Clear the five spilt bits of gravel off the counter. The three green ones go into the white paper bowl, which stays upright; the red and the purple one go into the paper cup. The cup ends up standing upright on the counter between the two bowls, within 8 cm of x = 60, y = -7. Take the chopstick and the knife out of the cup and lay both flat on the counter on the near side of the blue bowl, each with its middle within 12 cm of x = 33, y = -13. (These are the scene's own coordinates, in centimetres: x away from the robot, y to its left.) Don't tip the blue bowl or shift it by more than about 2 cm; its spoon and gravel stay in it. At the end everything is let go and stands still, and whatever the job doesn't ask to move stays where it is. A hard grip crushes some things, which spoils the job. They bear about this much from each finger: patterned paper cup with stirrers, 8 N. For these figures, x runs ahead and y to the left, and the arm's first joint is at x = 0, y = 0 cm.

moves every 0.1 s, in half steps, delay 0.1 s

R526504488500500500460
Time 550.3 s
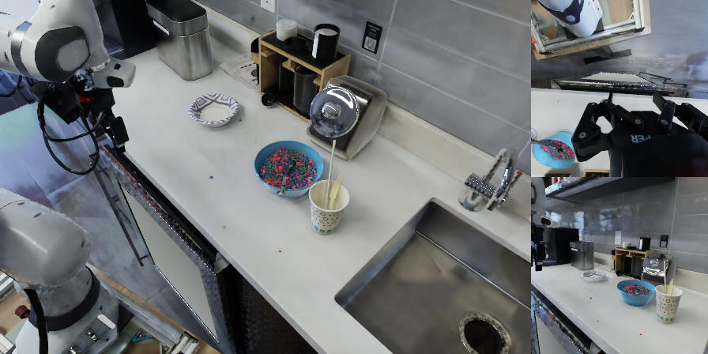C548 R409655408495600494427501569088e384553301

R549506475500500500460
R575512463501500498460
R591516453501500498460
R596518450503498497465
R594518448504498495476
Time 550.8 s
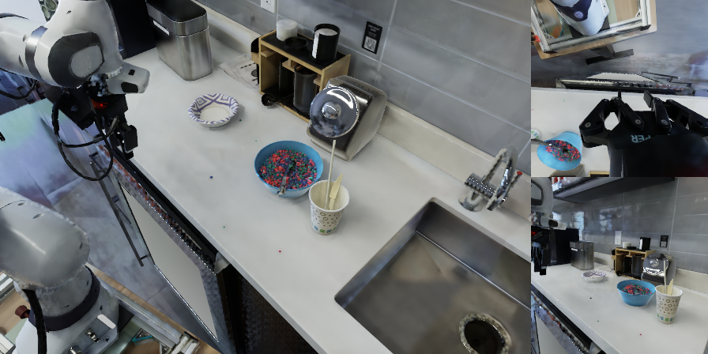C548 R418657404494600493428500569049e384553301

R593520450507498495486
R592520449507498495500
R590522447505498494500
R590522447505498494500
R589524449505498494500
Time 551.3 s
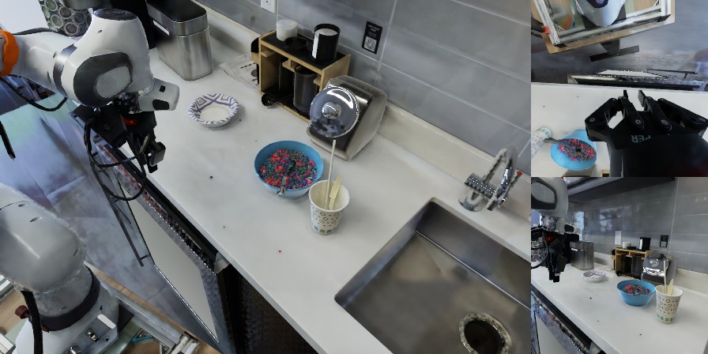C548 R434661396495600494428500569030e383553302

R588526450505498494500
R588528450504498495500
R588532450504498495500
R589534452
R589538452503496497500
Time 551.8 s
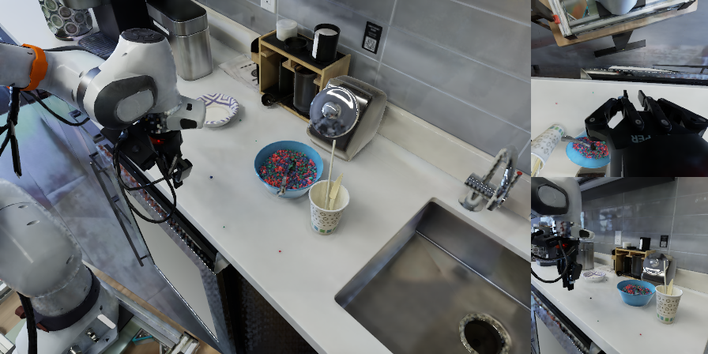C548 R449665389497600498428500570030e382552304

R588540453
R586542452501498496500
R585546453
R580544457
R561534467500496497500
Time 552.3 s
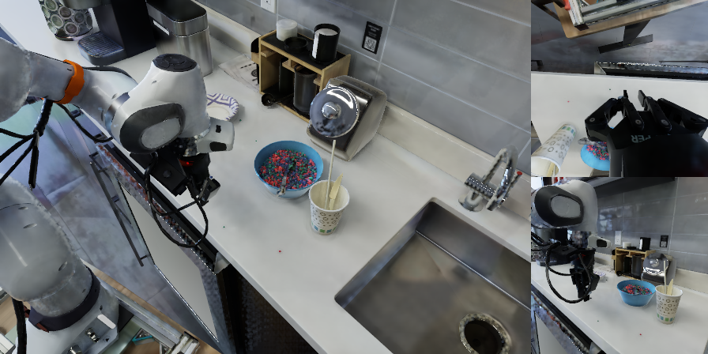C548 R464672381499600500428499570030e387549310

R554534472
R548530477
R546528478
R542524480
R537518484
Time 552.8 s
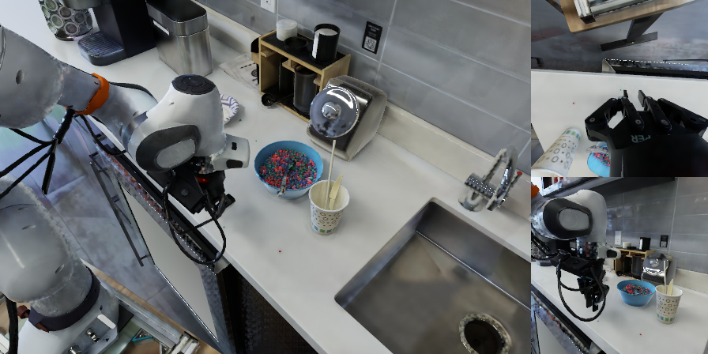C548 R471678377499600500428499569030e394547316

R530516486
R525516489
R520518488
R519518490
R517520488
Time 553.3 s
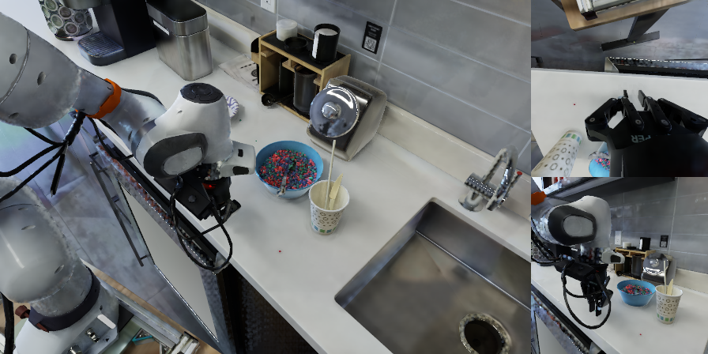C548 R474682376499600500428499569030e398547320

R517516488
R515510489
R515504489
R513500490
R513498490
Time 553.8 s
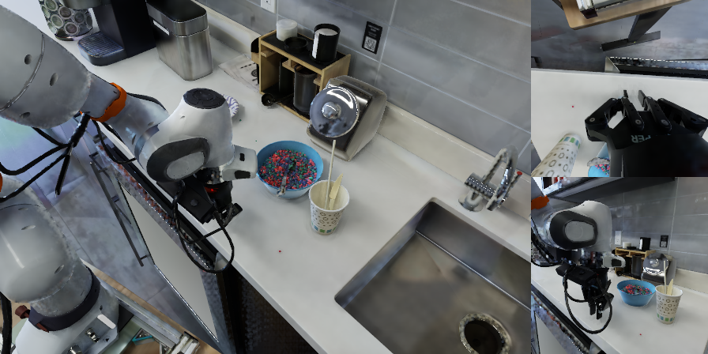C548 R474684376499600500428499569030e400546322

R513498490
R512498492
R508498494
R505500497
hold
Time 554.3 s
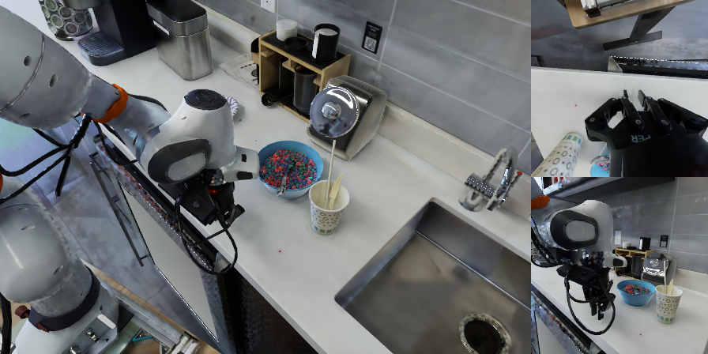C548 R476684375500600499427500568030e400546322

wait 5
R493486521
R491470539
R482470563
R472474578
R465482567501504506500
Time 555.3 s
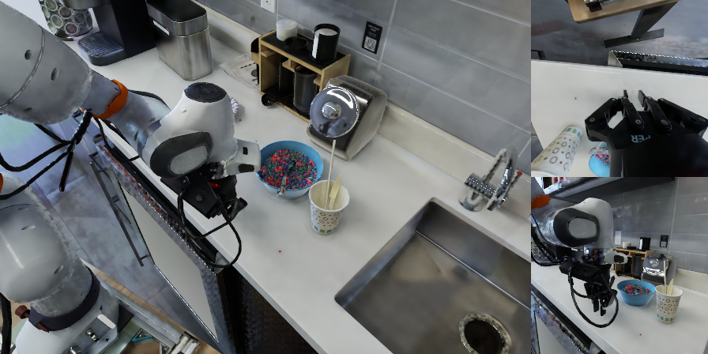C548 R477682379502600500426502567030e400546322

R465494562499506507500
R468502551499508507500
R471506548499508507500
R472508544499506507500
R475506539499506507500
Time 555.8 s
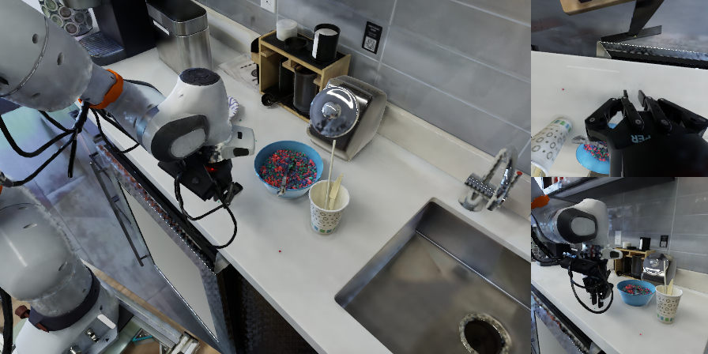C548 R474681388503600500425502566030e401546325

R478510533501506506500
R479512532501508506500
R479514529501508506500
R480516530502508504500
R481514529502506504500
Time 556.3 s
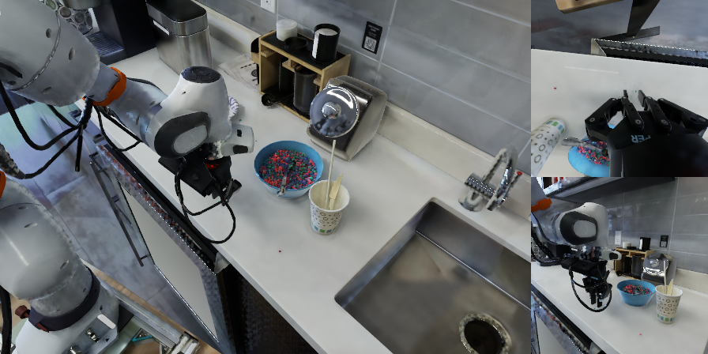C548 R473683391501600499425501567030e404546328

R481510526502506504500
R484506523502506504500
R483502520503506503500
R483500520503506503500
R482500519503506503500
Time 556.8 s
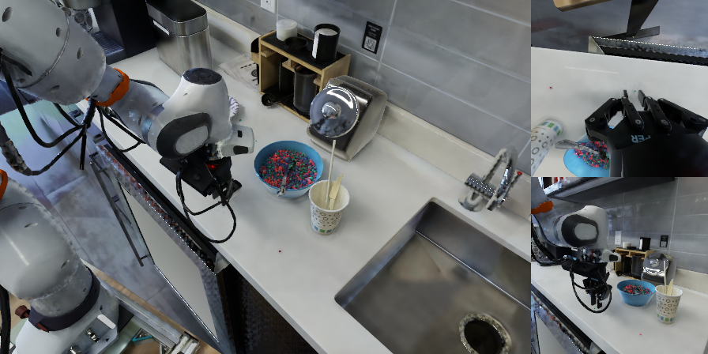C548 R473684392501600499425501566030e405546329

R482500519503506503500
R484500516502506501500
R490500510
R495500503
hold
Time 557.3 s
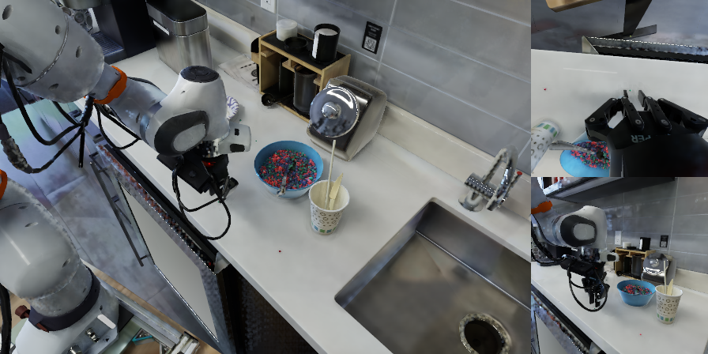C548 R471684394500600500427500568030e405546330

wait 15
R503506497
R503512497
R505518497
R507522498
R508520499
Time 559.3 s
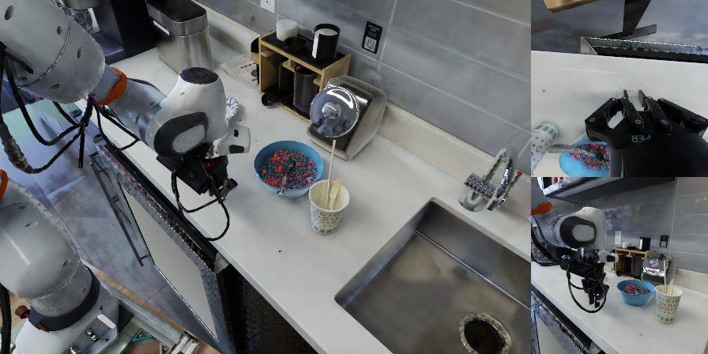C548 R471685394500600500427500569030e406546330

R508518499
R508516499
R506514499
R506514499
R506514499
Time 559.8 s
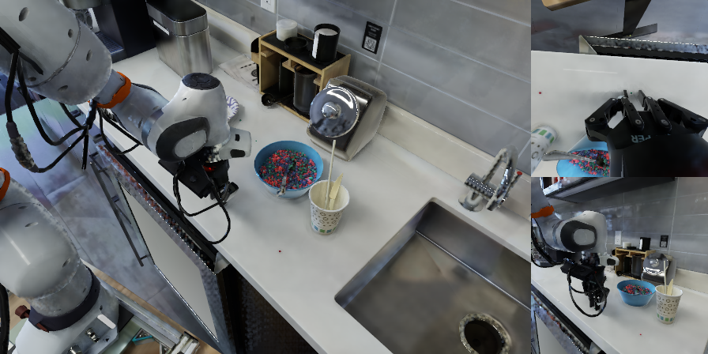C548 R471688394500600500428500569030e407546332

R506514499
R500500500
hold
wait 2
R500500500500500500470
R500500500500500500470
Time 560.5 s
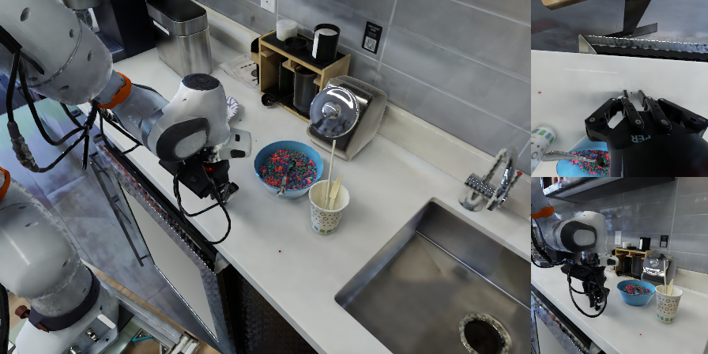C548 R471688394500600500428500569029e408546332

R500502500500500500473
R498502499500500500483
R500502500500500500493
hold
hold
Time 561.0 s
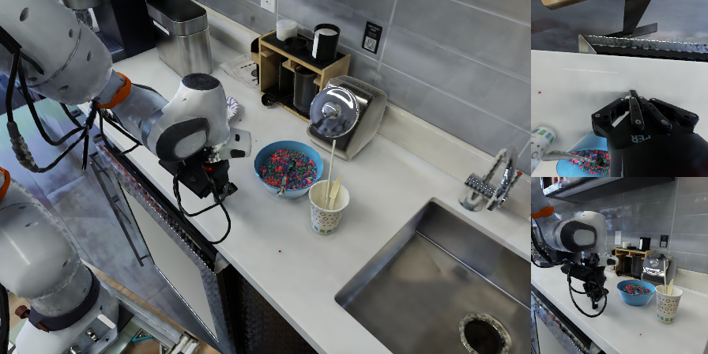C548 R471688394500600500428500569002e407546332

R498480512
R497458526
R493448549
R488440571
R484442585
R479448594
R478456596
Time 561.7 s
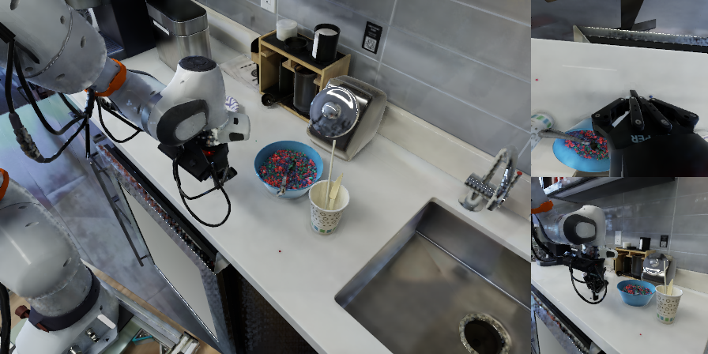C548 R471680405502600502427501568002e406546333

R480464597496502505498
R482474597495502506498
R484480601495502506498
R486482602495504506498
R484484604495504506498
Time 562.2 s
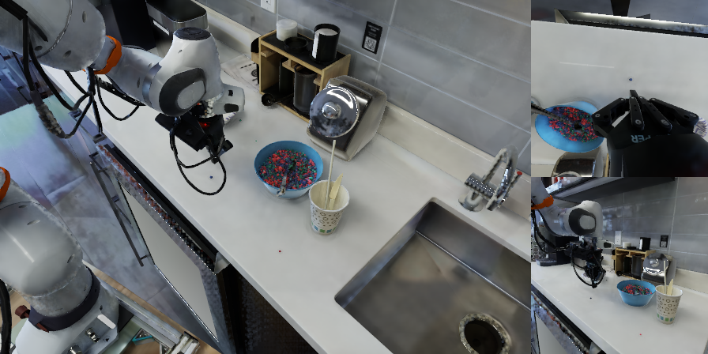C548 R468675419503600502427500568002e408546337

R484486604493504505498
R483486603493502505498
R483488603493502505498
R484490604493502505498
R484492604493502505498
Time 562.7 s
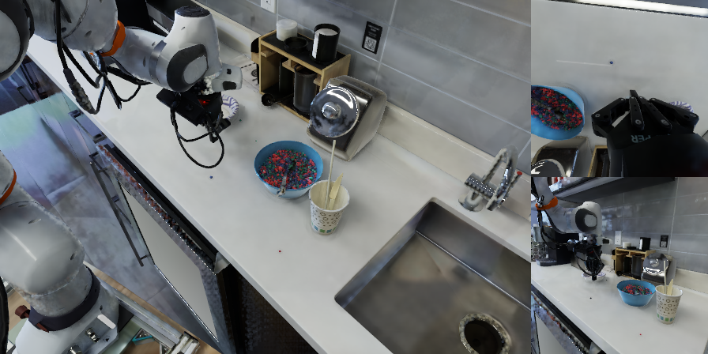C548 R466673436502600502427500568002e412548346

R484492604493502505498
R484494604493502505498
R484496604495504503498
R487500604493504502498
R486502602493502502498
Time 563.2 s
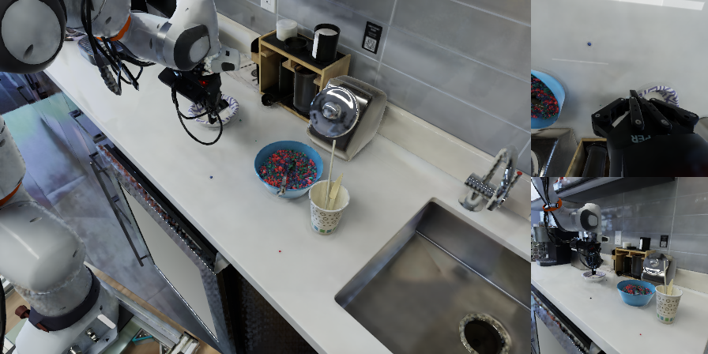C548 R463671455500600503427498569002e417552357

R487506604492502501498
R489508602492502501498
R490518600492502501498
R493524593491502498498
R497524570491502498498
